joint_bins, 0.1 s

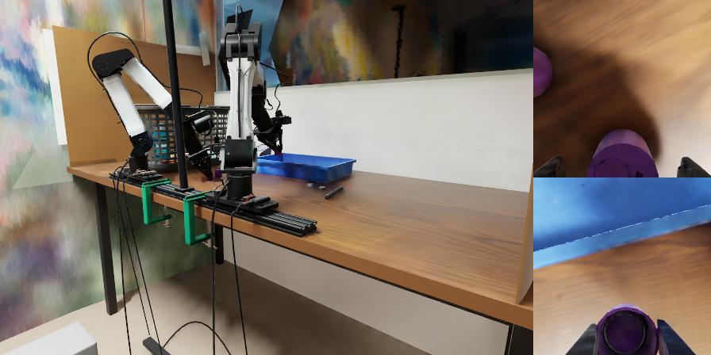R joints 36 102 72 -38 24 43, 367 -67 122, 53 -12 -84, -20 -98 2, 25. L joints -32 69 21 -17 0 -1, 198 127 29, 35 -22 -91, -53 -85 0, 50. Camera -519 -792 242, 74 64 -20, 66 -75 0

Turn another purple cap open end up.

125 137 139 129 125 121 51 128 128 128 128 128 129 115
